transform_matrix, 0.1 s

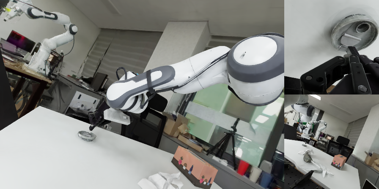R 762 392 53, 37 16 -92, -43 90 -2, 0. Camera 43 465 261, 95 -31 7, -30 -85 44
matrix: -0.823 -0.432 0.370 0.762 -0.402 0.902 0.159 0.392 -0.402 -0.018 -0.916 0.053; gripper: 0.000

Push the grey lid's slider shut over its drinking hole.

matrix: -0.801 -0.458 0.385 0.777 -0.413 0.889 0.198 0.398 -0.433 -0.001 -0.901 0.027
